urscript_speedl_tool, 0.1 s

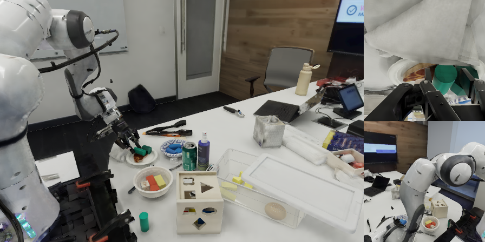R -229 603 916, 56 76 -32, 49 0 87, 43. Camera 636, 0 44 90, 100 1 0

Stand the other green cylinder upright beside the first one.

speedl(in_tool([0.000, 0.006, 0.001, 0.00, 0.00, 0.00]), a=5)
rq_move(131)
